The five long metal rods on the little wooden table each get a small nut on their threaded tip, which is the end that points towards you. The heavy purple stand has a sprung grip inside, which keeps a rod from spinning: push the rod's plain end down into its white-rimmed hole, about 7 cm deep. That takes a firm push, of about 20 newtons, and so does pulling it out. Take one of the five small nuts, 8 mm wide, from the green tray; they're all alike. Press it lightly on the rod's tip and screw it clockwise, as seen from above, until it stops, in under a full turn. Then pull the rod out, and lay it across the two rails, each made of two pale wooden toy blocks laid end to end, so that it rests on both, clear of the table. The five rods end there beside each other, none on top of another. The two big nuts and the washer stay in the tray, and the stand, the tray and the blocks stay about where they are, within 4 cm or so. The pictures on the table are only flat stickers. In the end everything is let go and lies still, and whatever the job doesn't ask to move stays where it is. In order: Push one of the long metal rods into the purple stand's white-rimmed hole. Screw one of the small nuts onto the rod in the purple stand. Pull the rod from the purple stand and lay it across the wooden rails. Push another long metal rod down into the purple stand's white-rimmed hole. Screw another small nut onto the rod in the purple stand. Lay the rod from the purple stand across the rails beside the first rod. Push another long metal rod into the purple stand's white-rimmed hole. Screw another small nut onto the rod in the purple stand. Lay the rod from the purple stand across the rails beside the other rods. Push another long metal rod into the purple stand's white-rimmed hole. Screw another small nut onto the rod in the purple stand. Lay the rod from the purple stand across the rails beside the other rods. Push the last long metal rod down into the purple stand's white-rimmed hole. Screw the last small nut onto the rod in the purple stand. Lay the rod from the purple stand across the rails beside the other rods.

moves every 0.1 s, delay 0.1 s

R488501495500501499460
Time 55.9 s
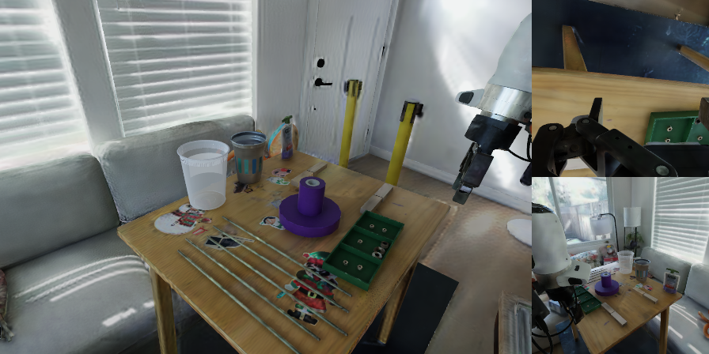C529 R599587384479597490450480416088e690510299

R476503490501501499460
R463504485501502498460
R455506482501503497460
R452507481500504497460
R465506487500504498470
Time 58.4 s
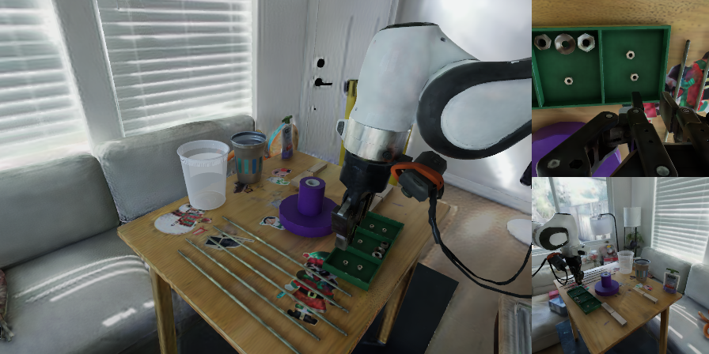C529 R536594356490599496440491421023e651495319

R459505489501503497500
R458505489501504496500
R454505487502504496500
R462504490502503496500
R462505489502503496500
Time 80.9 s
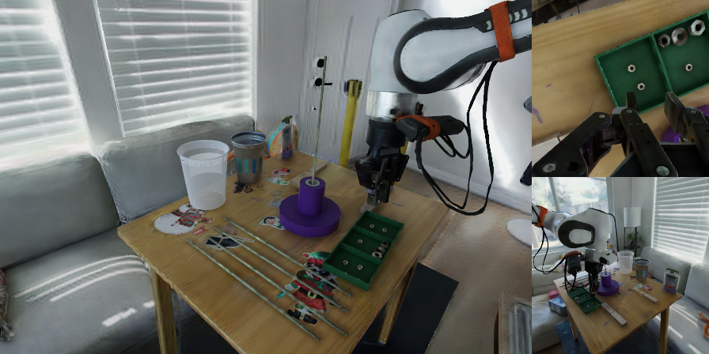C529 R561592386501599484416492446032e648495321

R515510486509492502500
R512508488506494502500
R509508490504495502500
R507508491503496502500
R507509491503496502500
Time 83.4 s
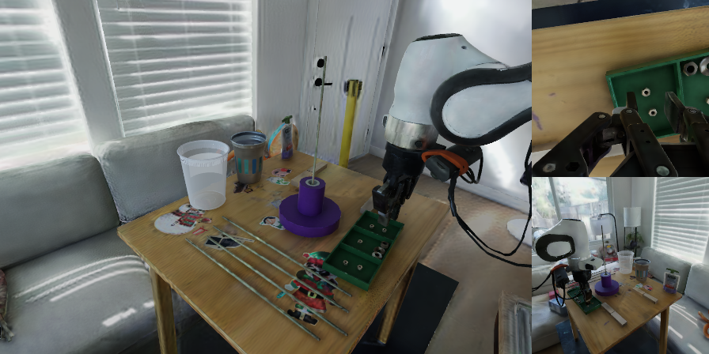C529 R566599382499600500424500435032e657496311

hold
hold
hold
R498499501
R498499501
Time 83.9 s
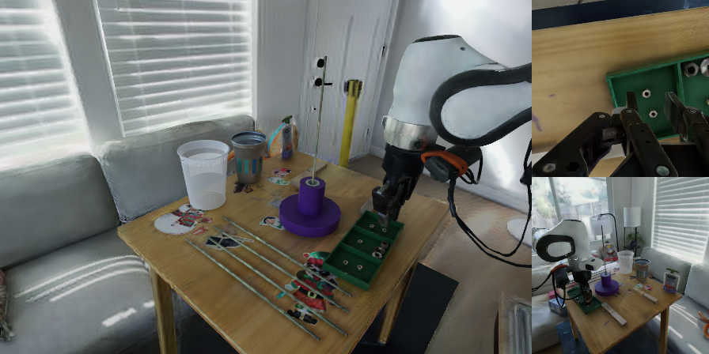C529 R566600382500600500424500435032e656496312

R498498501
R499498501
hold
R500503500500498499485
R501507499500497499485
R501510499500496499488
R501512500501497500500
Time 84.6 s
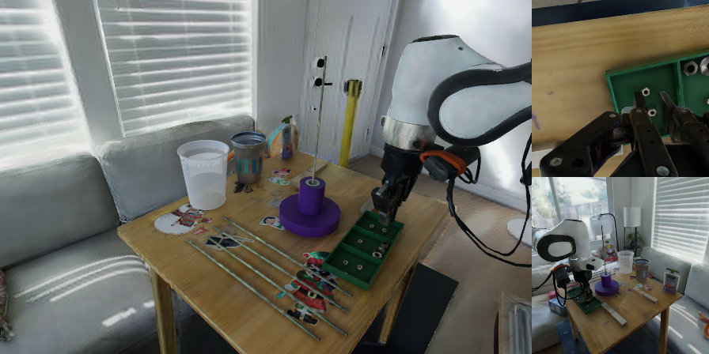C529 R566600382500600499425500434018e656496312

R501512500
R502512499
R503513498
R504512498
R504511498
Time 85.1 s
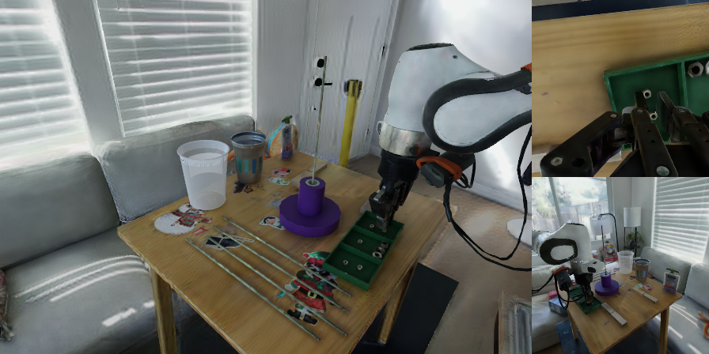C529 R565603382500600499426500433017e654495314

R504508498
R504506498
R504504498
R504503498
R503503498
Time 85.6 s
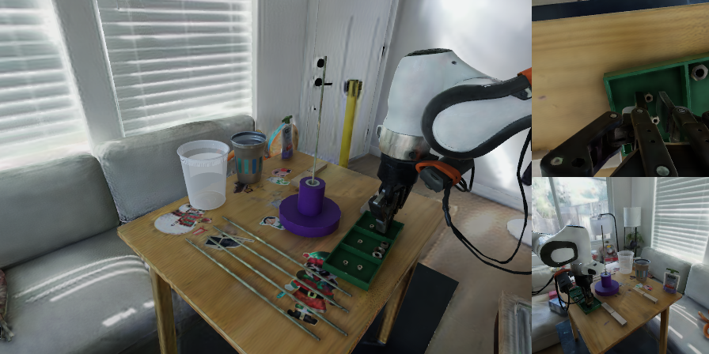C529 R565605382500600499426500433017e654495314

R503501499
R502499499
R502498499
R502498500
R502498501
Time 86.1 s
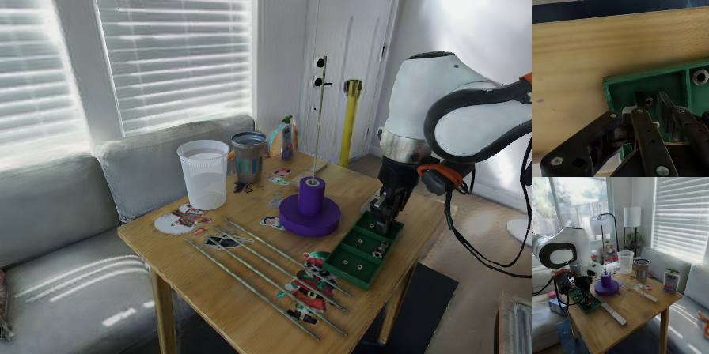C529 R566606381500600500426500433017e654495314

R502499501
hold
hold
hold
hold
R500500501499500499483
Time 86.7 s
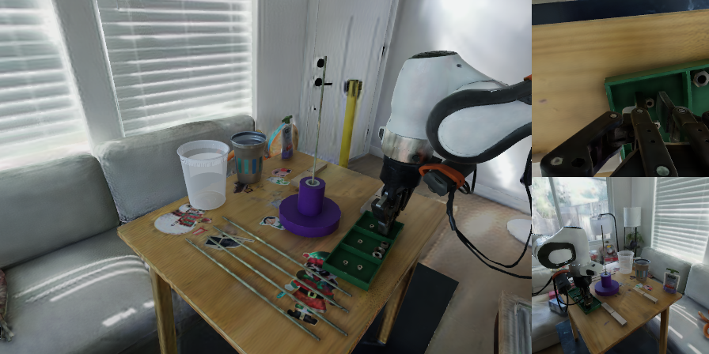C529 R566606381500600501426500432017e655495313

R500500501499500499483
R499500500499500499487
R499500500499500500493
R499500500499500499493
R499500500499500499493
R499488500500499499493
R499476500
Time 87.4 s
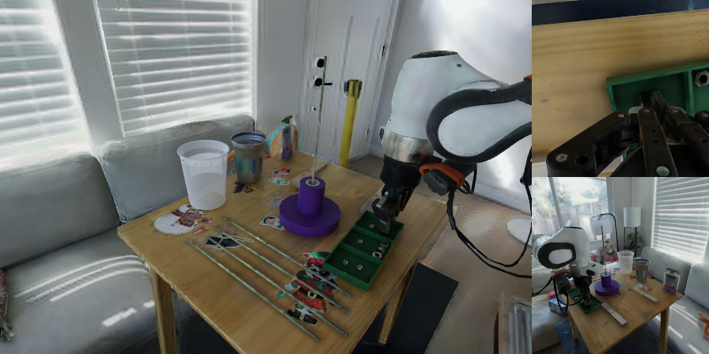C529 R566605382500600500426500432007e655495313

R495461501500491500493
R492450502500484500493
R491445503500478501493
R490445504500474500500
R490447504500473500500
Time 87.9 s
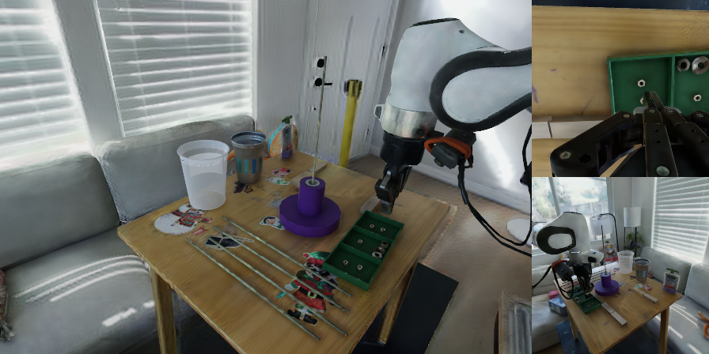C529 R564590382500600501440501420000e657496313

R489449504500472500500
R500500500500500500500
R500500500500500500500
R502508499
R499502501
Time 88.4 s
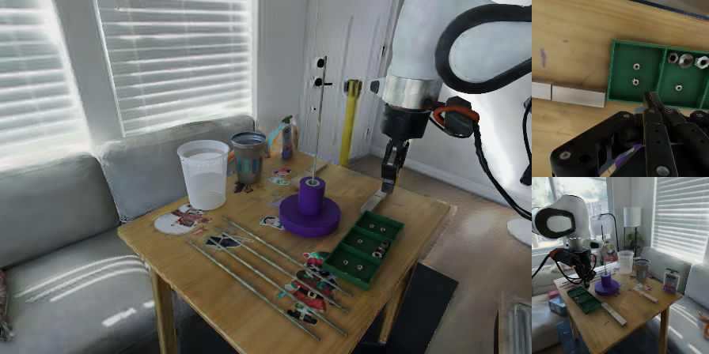C529 R563582383501600500451500413000e659496313

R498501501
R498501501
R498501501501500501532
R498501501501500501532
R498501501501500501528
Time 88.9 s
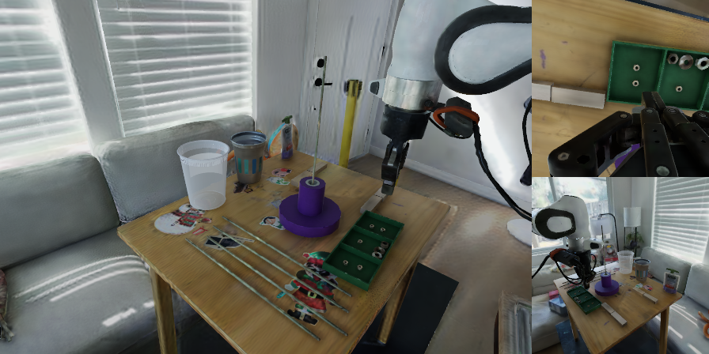C529 R563582382501600500451500413014e659496313

R498501501501500501518
R500504501501503501509
R502508500500506500500
R504516499500512500500
R506522499500517500500
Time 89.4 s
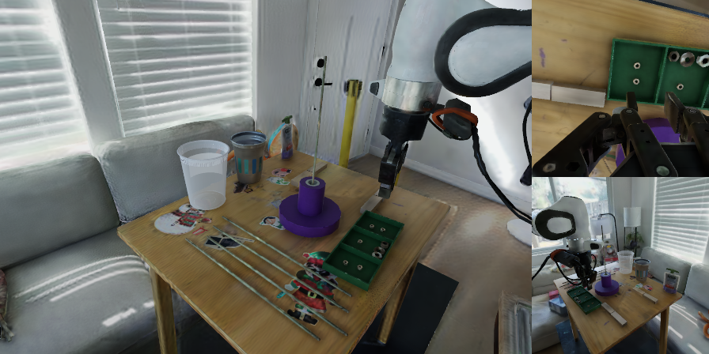C529 R562583383500600501449500414032e659496313

R506528499500518500500
R505528498500517500500
R504526498500515501500
R503522498500513501500
R502515498500509501500
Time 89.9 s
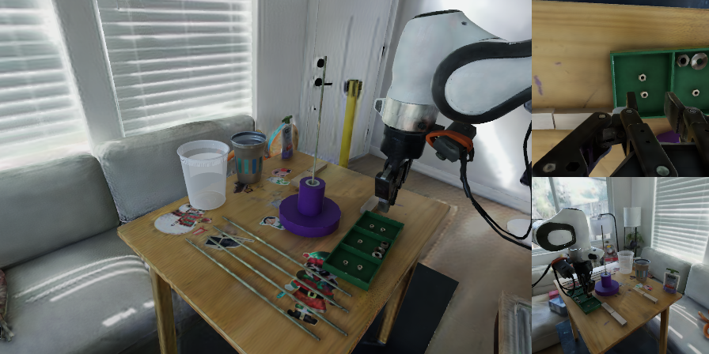C529 R564592383500600501435501424032e658496313

R500512498499507500500
R499510498499505500500
R499510498499504501500
R499511498499504501500
R499512498499504501500
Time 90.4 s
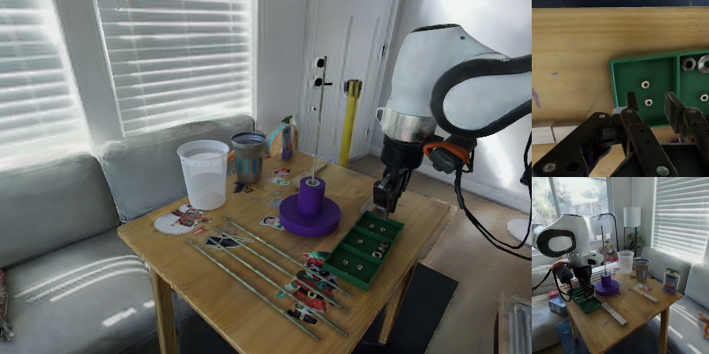C529 R565596383500600502432501427032e657496313

R499511498499504500500
R499508498499504500500
R498505498499504500500
R498503499499503501500
R499502499499503501500
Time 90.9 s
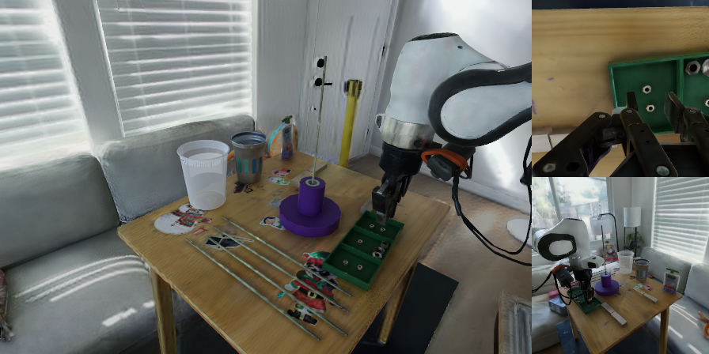C529 R565599383500600502431501427032e657496313

R499502499499503501500
R499502498499503501500
R499501498
R498501498
R499500498
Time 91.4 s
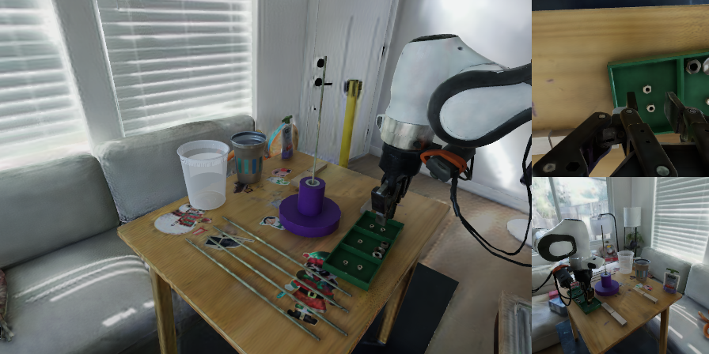C529 R565600383499600501430500429032e656496313

hold
hold
hold
hold
R501503500500499499485
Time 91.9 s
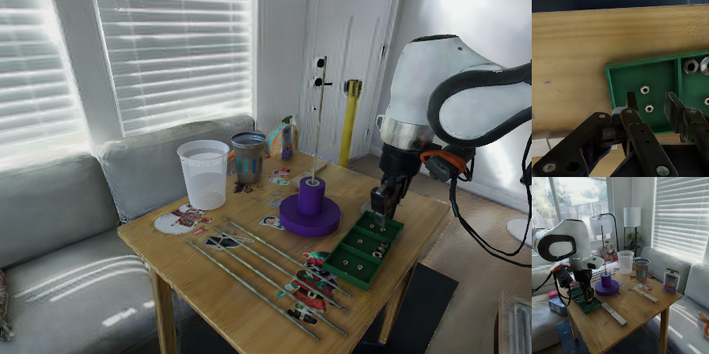C529 R565600382499600501429500429032e656496313

R502507499500498499485
R502510499500498499489
R502511499
R501511500
R501510501
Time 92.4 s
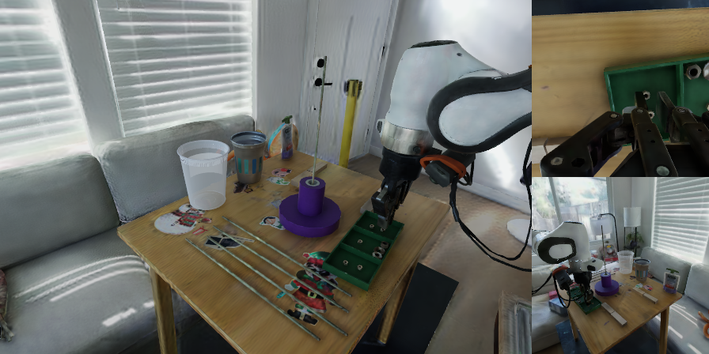C529 R565603382500600501429500429017e656495313

R500510501
R500509501
R500508501
R500505501
R500503501
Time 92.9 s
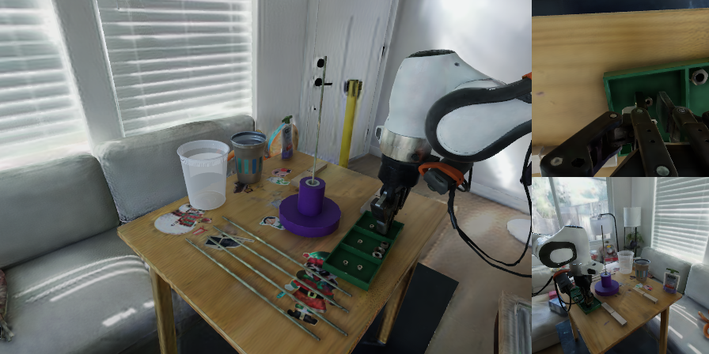C529 R565605382500600500429500429017e655495314

hold
hold
hold
R500500501500497500482
R500500501500497500482
R500500501500498500486
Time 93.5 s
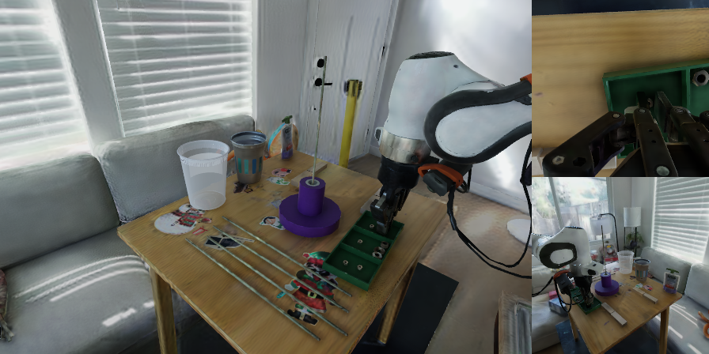C529 R565606382500600500430500429011e654495314

R500500501500499500493
R500500501500499500493
R500500501500499500493
R500487501
R500474501500499500493
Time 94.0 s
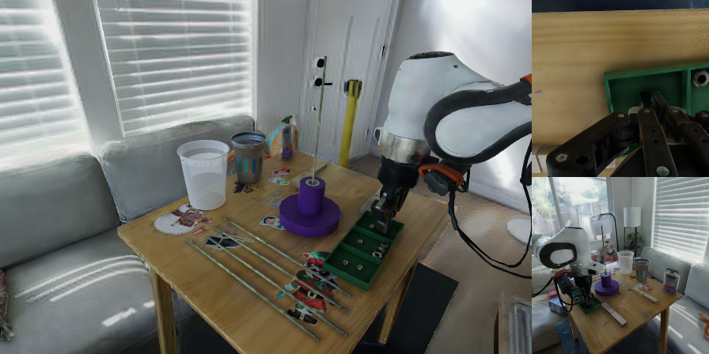C529 R565606382500600501431500428007e655495314

R497458502500491500493
R495445502500483499493
R493439501500477499493
R492438501500474499493
R492440502499473499493
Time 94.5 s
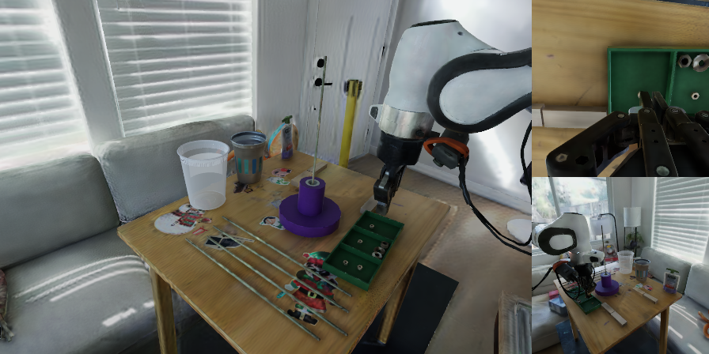C529 R562592383498600501444500417007e657496313

R492441503499472498493
R492442503499472498493
R491442503500472498493
R490443504500472497493
R490444505500471497493
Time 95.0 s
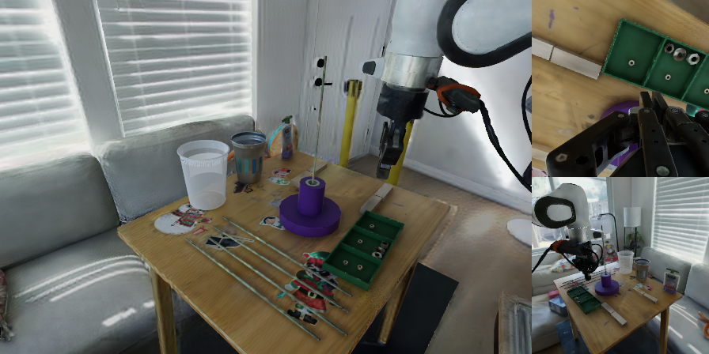C529 R558570383497600501480501402007e658496315

R488445506499471497493
R487445506499472497493
R486445507499472497493
R485445507500472497493
R483444508500471497493
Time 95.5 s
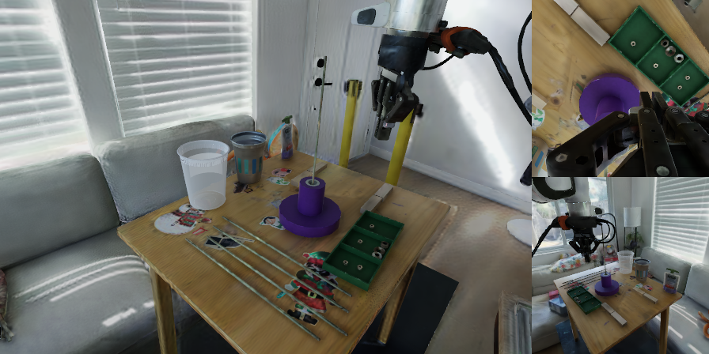C529 R554552384497600501513501401007e656495318

R482443508500471497493
R480442509500472497493
R478442509500472497493
R474440511500472497493
R470439512500472497493
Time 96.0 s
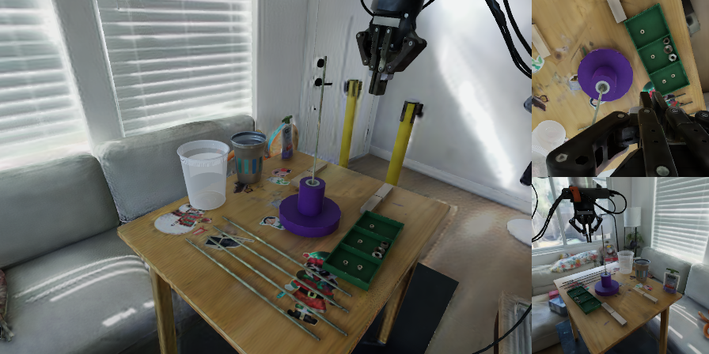C529 R548530386497600501551502414007e645495325

R465444513499473497493
R462450513499475497493
R461468513499481497493
R462483511499486498493
R466494509498491498493
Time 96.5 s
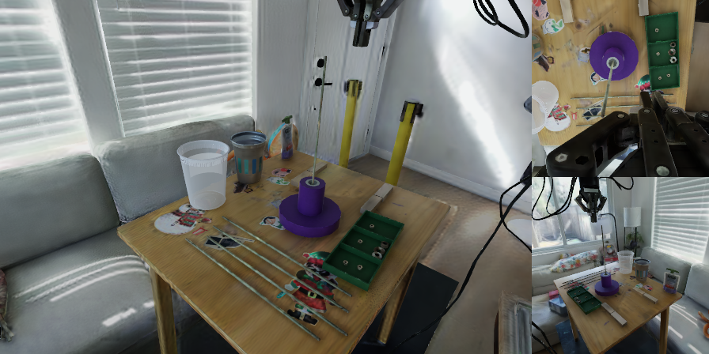C529 R539515390498600501572502431007e629498334

R475497505498494499493
R481498502498496499493
R485498499498497500493
R487498497498498500493
R488499497498498500493
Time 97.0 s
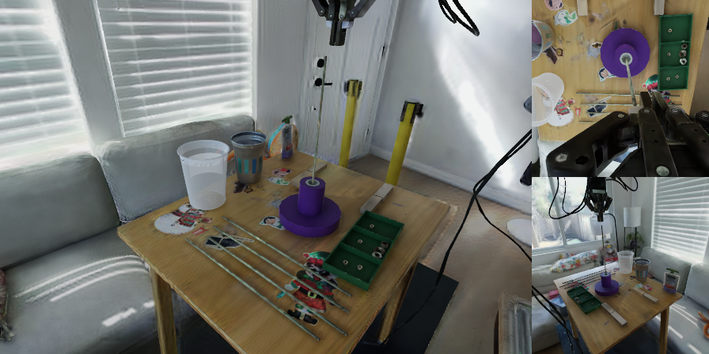C529 R531515394500600502577501436007e617503340

R489500497498498500493
R489501497498498500493
R490501496498498500493
R493500495497498500493
R496499494
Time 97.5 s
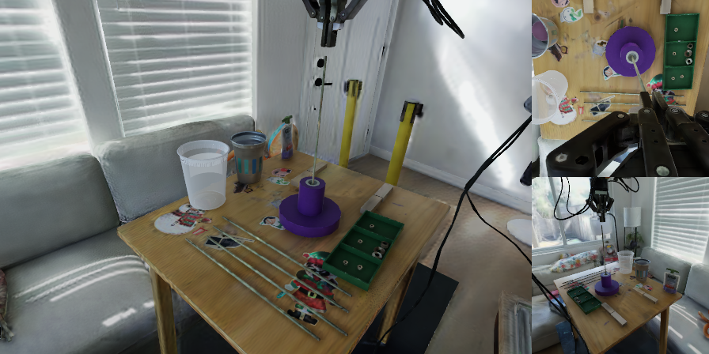C529 R527516395500600502578501437007e613505342

R497498494
R498498494
R499498494
R499499496
hold
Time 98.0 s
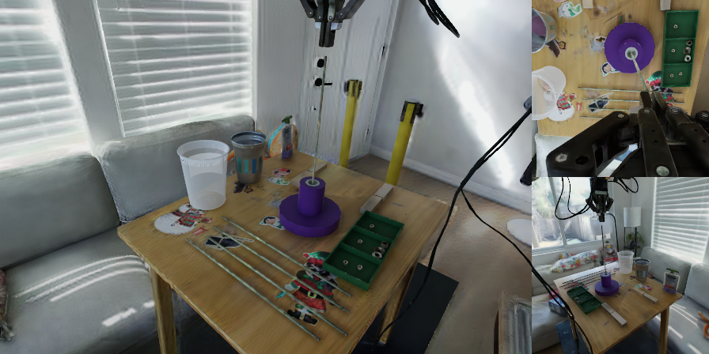C529 R526516393500600500579500438007e611507343

hold
hold
hold
hold
hold
